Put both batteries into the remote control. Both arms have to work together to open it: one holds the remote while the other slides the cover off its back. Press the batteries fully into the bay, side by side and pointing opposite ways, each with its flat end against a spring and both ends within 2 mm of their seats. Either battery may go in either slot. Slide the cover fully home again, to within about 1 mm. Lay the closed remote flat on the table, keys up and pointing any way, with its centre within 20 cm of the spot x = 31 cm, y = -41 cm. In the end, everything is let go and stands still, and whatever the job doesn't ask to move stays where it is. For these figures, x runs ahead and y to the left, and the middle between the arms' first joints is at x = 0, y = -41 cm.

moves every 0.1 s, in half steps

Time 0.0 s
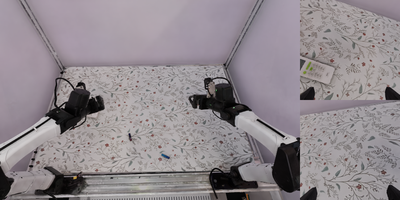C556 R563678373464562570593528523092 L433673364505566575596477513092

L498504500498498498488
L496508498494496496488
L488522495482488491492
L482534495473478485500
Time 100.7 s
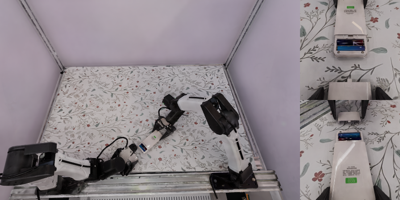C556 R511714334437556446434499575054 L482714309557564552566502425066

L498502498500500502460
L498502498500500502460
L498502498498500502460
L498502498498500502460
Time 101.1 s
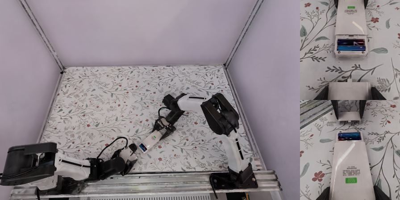C556 R511714334437556446434499575054 L482714309556564553567502426054

L498500500
L498496498
L504484504502502500490
L512472509506502498490
L527472517508502496490
L543470526508504492490
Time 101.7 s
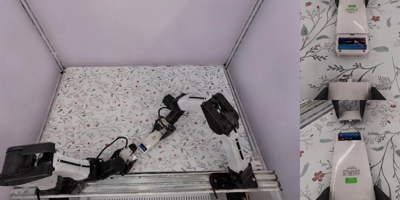C556 R511714334437556446434499575054 L482714309556564553567503426054

L551474532508504490490
L550484534506504492490
L545486528504504492490
L545482522504506490490
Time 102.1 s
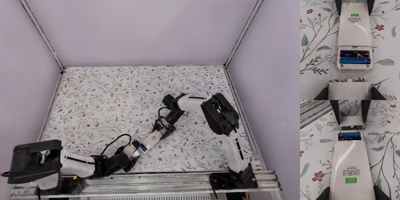C556 R511714334437556446434499575054 L485714313555563555568505427054

L537484514502506492490
L532484509502506492490
L530484507502506494490
L526484505502506494490
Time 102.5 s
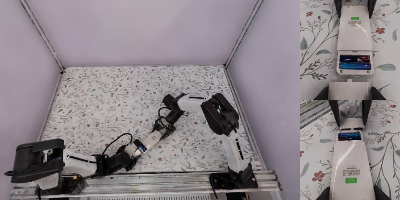C556 R511714334437556446434499575054 L487714314555563555568505427054

L526484505502506494490
L524484505502506494490
L524484505502506494490
L522486505500506494490
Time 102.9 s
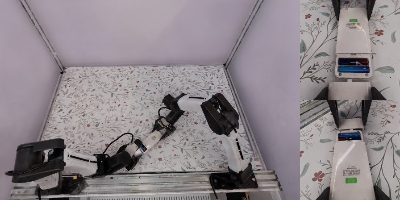C556 R511714334437556446434499575054 L488714315555562555567505426054

L518488503500504494490
L512492501
L506494498
L504496498
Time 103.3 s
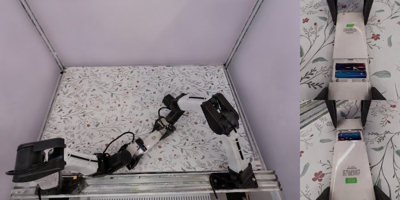C556 R511714334437556446434499575054 L489713315557561554566504425054

hold
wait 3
L502500500
L502498502
L508498506502500498490
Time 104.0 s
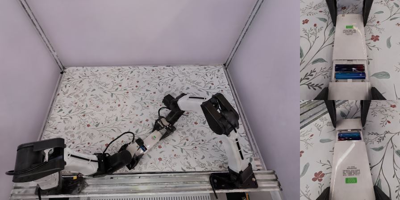C556 R511714334437556446434499575054 L490712315558561554566504425054

L512498509
L513500513
L515502517
L519500519502502498490
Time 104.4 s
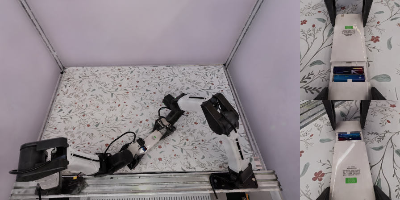C556 R511714334437556446435500576054 L491713316558561554566504425054

L523498521
L523498519
R494500494 L523500519
R492500492 L525500519
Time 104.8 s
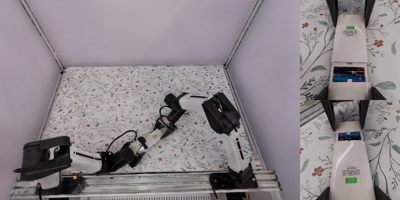C556 R512714336436556447436500577054 L492713318557560556567505426054

R490500490 L527500519500502498490
R489500487 L529500519
R487500485 L500500500500500500490
R487500483
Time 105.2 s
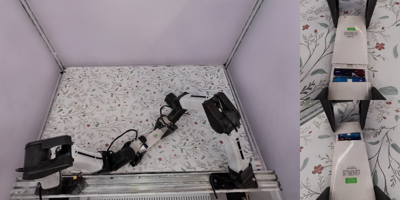C556 R513714336436557448436499577054 L493713319557560556568505426054

R487500483
R489500483
R489500483 L498502500
R489500483 L500500500
R489500485
R491500486
R491500486
R491500486
R491500486
R491500488
R491500488
R493502488
R493500488
R493500488
R493500488
R493500488
R492500490
R492502490
R492500490
R492500490
R494500490
R494500490
R494500490
R494500490
R494500490
R494500492
R494500492
R496500492
R496500492
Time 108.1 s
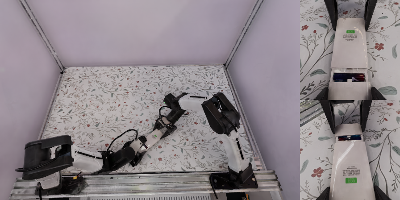C556 R512714335437557447436499576054 L493713319557560556567505426054

R496500492
R496500492
R496500494
R496500494
R496500494
R496500494
R498500494
R498500494
R498500494
R498500494
R498500494
R498500494
R498500494
R498500494
R498500496
R498500496
R498500496 L498500496
R498500496 L498500492
R500500496 L493498488502500500490
R500500496 L487496481
R500500496 L477496473
L469494469502500498490
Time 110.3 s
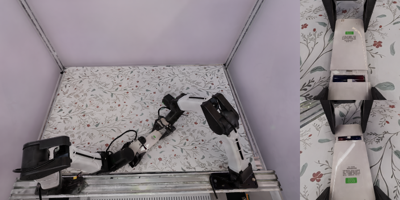C556 R510714333437556446434498575054 L492713318558560555566504425054

R506502500 L465494470
R514502509 L465492470
R515502513496506498490 L477492483
R516502511496506498490 L486490491502498498490
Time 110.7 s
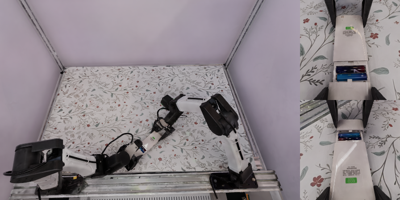C556 R509714332438556445433497574054 L489712314558560554566504425054

R512502509496506498490 L498494500
R510502506 L504498502
R504502502 L508498502
L512498507
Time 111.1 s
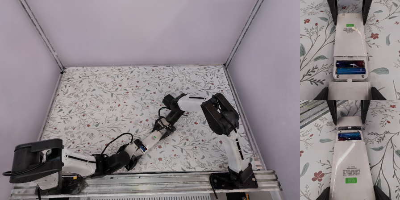C556 R511714334437556446434499575054 L488712314558560554566504425054

L512500507
L512500507
L512502501
L512502499
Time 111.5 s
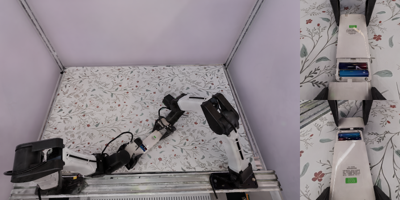C556 R511714334437556446434499575054 L488712316558560555567504426054

L512500497
L512498497
L512496499
L510496496
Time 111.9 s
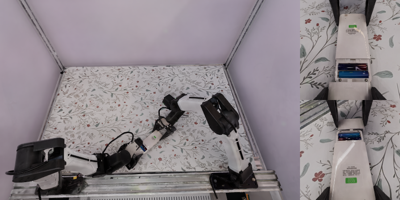C556 R511714334437556446434499575054 L489713316557561555567504426054

L508496496
L506496496
L504496498
hold
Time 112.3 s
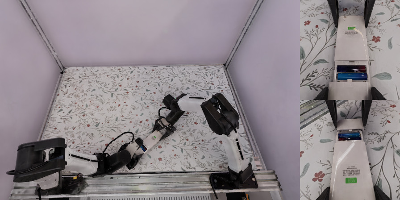C556 R511714334437556446434499576054 L490712316558560555566504425054

hold
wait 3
L502500500
L506500502
L510500504
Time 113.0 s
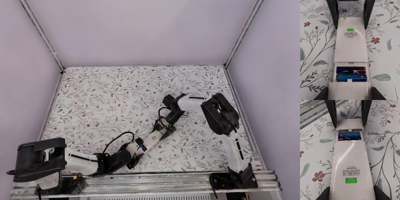C556 R511714334437556446434499576054 L490712316559559555566504425054

L512502507500502500490
L516504509
L514506511
L514502511
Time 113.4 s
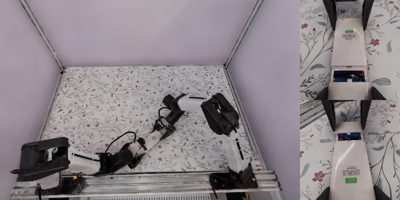C556 R511714334437556446435499576054 L492712317558560555566505425054

L512498511
L510496508
L506498506
L504500504
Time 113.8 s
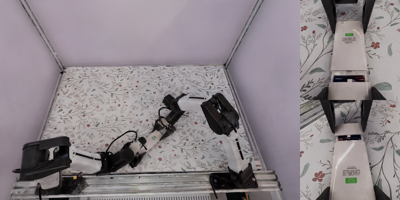C556 R511714334437556446435499576054 L493712318559559555566505425054

L504500502
L502500504
L502500504
hold
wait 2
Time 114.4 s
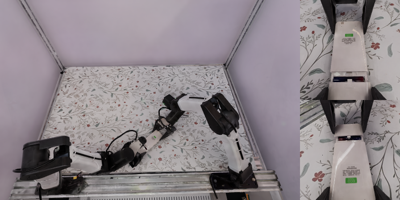C556 R511714334437556446435499576054 L493712318559559555566504425054

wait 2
L502500500
L502500502
L504502504
L506504504
L510504506
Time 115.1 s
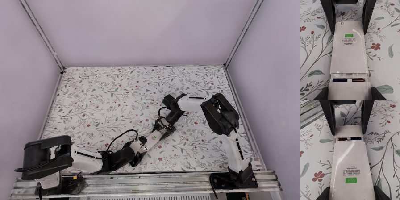C556 R511714334437556446435499576054 L494713319559559555566504425054

L512504509
L512504509
L510504508
L512504509
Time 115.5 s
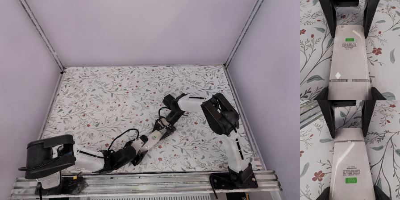C556 R511714334437556446435499576054 L495713320559559555566504425054

L512504509
L512504507
R498500496 L510502504
R496500496 L508502502
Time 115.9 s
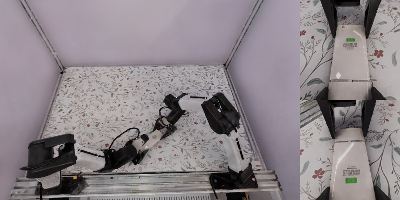C556 R512714335437556447435499576054 L496713321559559555567504425054

R496500496 L508502502
R496500496 L508502502
R496498496 L508502502
R496498496 L508502500
R496500496 L508502500
R496500496 L508502500
R496500496 L508502500
R496498496 L508502500
R496498496 L508502500
R496500496 L508502500
R496500496 L508502500
R496498496 L506502500
R496498496 L508502502
R496500496 L510502502
R496498496 L512502505
R496498496 L512502507
R496500496 L512502507
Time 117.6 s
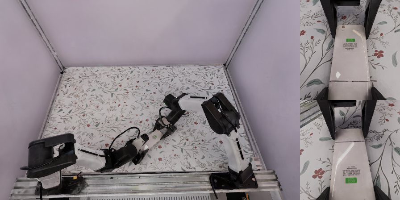C556 R512714335437556447435499576054 L496713321559559555566503425054

R498500496 L512502505
R496498496 L512502505
R496498496 L512502505
R496500496 L512502505
R496500496 L512502505
R496498496 L512502505
R496498496 L512502505
R496500496 L510502504
R496498496 L512502505
R496498496 L510502504
R496498496 L510502504
R496498496 L510502504
R496498496 L512502505502502502530
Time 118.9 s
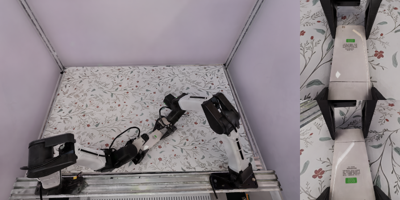C556 R512714335437556447435499576054 L496713321559559555566503425054

R496498496 L510502504502502502531
R496498496 L510502504502502502529
R504500502
R512500511 L494504502
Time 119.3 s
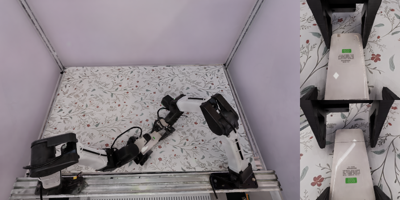C556 R509714332437556446434499575054 L499713322560559554565504424083

R512500509 L494504502
R510500508 L494504500
R510500506 L494504498
R508500502 L492502496
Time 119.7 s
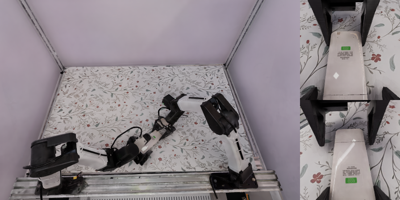C556 R510714334437556446435499576054 L499713322560559554565504424083

R504500498 L482498489
R502500496 L475492485500498506500
R504496494 L459480474500496506500
R504492492498498498490 L448466464500496508500
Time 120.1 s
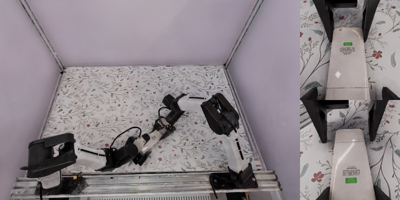C556 R511714334437556446435500576054 L496712321559560554565505424083

R504480494496498498490 L446448461506498506500
R502466496496500498490 L450440460510500504500
R494450510496510498490 L463436474534508510500
R485434525498522500490 L474436489553514514500
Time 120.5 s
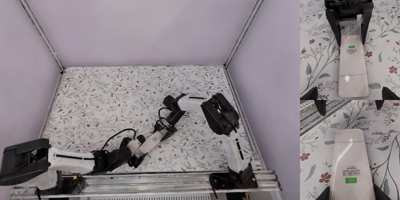C556 R512713332438555444436506576054 L493700316561555557563510423083

R478420549488548499490 L490438500577520524500
R473412567476572499490 L502434508591522528500
R481408573452592502490 L511426517605522533500
R482402577434604509490 L517424525612520537500
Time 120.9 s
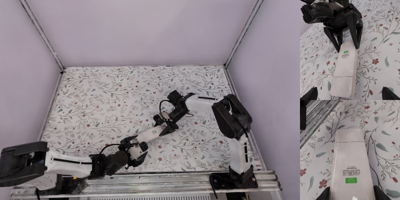C556 R512705338427554459463519591054 L494692317564538567549547427083

R486394575417602518490 L514436547614512549500
R493380574407600530490 L511438563614506555500
R501368568392592539490 L510438585609498559500
R511358565380586546490 L513432605607492559500
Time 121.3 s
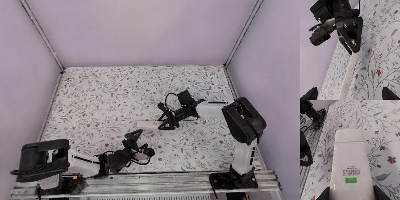C556 R513699344412542477502551586054 L497689326561519577524588459083

R521356557367574552490 L519434615596486554500
R532354552355566557490 L521440611584484550500
R536366548351552557490 L524456593562488539500
R542376544349542557490 L526472581545490530500
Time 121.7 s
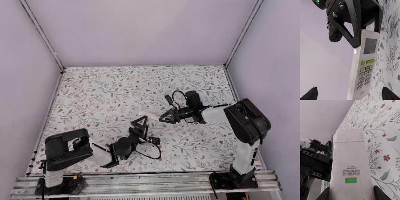C556 R514692350404524489514582556054 L500685345552504585501600495083

R540398540361532552490 L531484564523496515500
R540426536374522544490 L536490554510500504500
R537454526396514533490 L532490540
R529468517425510527490 L529494531500504498500
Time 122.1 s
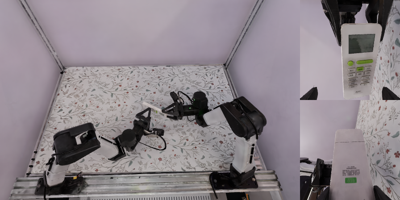C556 R518687355400508494507599513054 L503683354549499587498600503083

R520468511453506520490 L519500519
R508464504481502515490 L516504509500504500500
R500464500499502512490 L510506502
R500470502508502510490 L510504498
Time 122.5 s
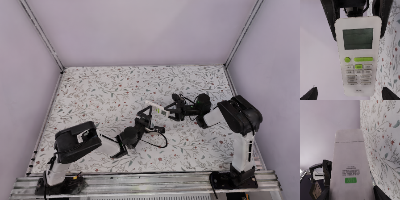C556 R520685356400502494502600493054 L504683356549499587498600503083

R500476504512504509490 L508500498
R500480504512504507490 L508496498
R500484504512504507490 L508496498
R500488504510504504490 L508496498
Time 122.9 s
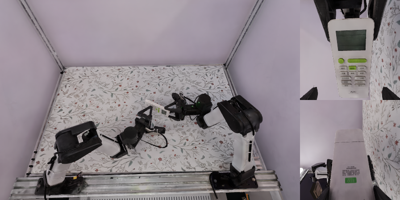C556 R520683356400500494500600495054 L505683356550499587498600503083

R500492504510504504490 L506498498
R500496504506504502490 L502500500
R498500504
R498502504
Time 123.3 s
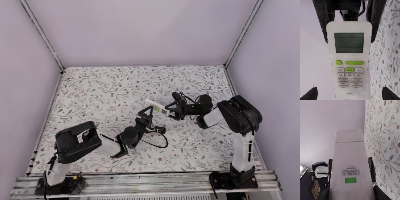C556 R520682356400499495499600499054 L505683356550498586498600503083

R498502504
hold
hold
hold
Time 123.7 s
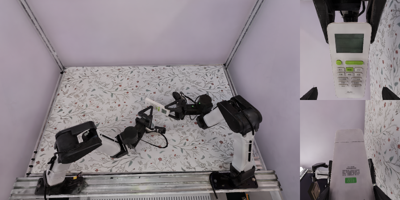C556 R520682356400499496499600499054 L505683356550498586498600503083

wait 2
L502504502498500500500
L506506504496500502500
L515506517
L525504529496500504500
L528500539
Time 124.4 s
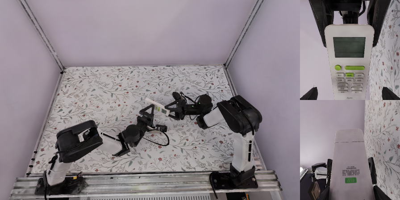C556 R520682356400499496499600498054 L508683359550499587499600502083

L526502541
L519502529498502502500
L513504517
L508506504
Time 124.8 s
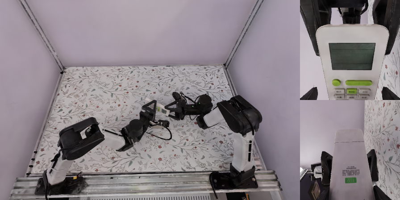C556 R520683356400499496499600498054 L510683364550500587498600501083

L506502500
L504500500
L504498500
L504496500
L504496500
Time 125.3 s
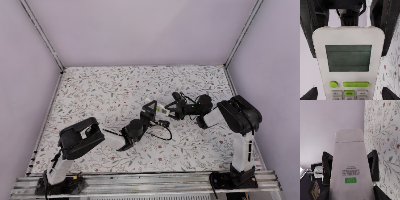C556 R520683356400499496499600498054 L510683364550501586498600501083

hold
hold
hold
hold
L500500498500498500460
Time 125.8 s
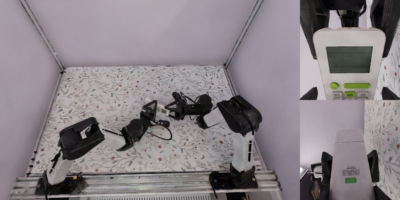C556 R520683356400499496499600498054 L511683364550501586498600501077

L500498498500498500460
L500498500500498500460
L500498500502498498460
L500498498502500498460
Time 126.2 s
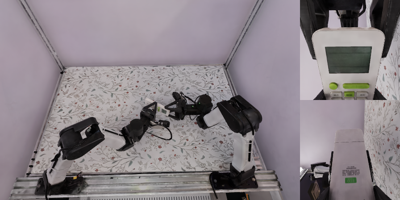C556 R520682356400499496499600498054 L511683364550501586497600500054

L500498498502500498460
hold
hold
hold
hold
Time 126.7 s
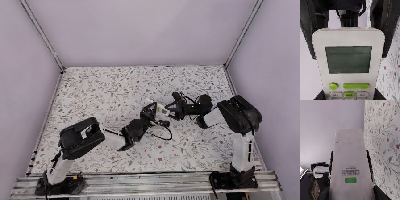C556 R520683356400499496499600498054 L511684364550501586498600501054

hold
hold
hold
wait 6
R500498500500498500523
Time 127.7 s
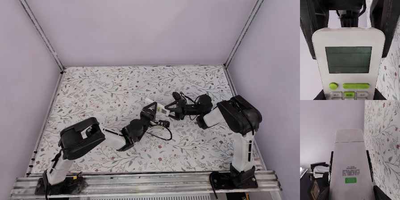C556 R520683356400499496499600499054 L511684364550500586498600501054

R500498500500498500523
R500498500500500500522
hold
L500504500
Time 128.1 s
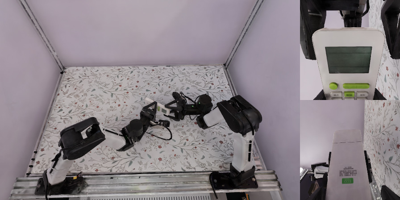C556 R520682357400499496499600498076 L511682364550499586499600502054

L500506500
L500506500
R504502500500500498500 L500506500
R506504498 L500506500
R524520495494496490500 L500506500
R541534490491494482500 L500506500
R578532464483484471500 L500510498496500506490
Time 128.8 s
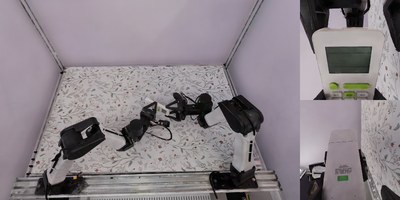C556 R522685357400503495503600497076 L511683364550500586498600501054

R603522435480476465500 L500512498494502508490
R611468427481472481500 L496526490487506521490
R616422423482466497500 L493540484478510533490
R622434468527476515500 L480562461463518556490
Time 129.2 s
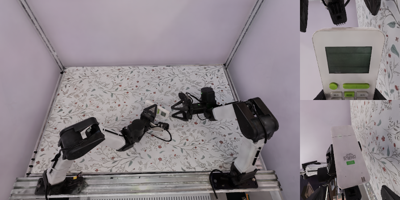C556 R530687356401514491514599495076 L510691363551512585486599494054

R632438508573486533500 L469568444451526572490
R626432510554496537500 L451568424436530583490
R600446503521504531500 L436576411426532591490
R553466478481500521500 L422578404416530592490
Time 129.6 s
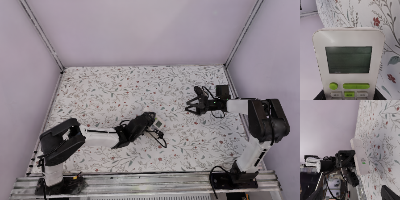C556 R548682362400508499508599516076 L506697355551546573456587477054

R519472469457494518500 L418570404412528592490
R507472472465492516500 L416550406410522586490
R503472480475492515500 L414534406410518582490
R503472482483492515500 L422530410412514576490
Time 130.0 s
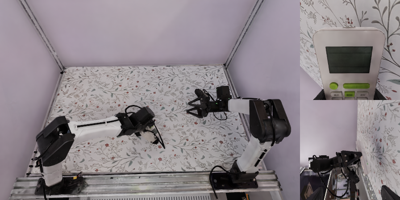C556 R549682360400506499506600502076 L500701345535582545427554458055

R503472484489492516500 L424544410410512576490
R503474486493494516500 L430556423417508570490
R502476490497494514500 L441548435425506561490
R502480492499494514500 L460540458446504542490
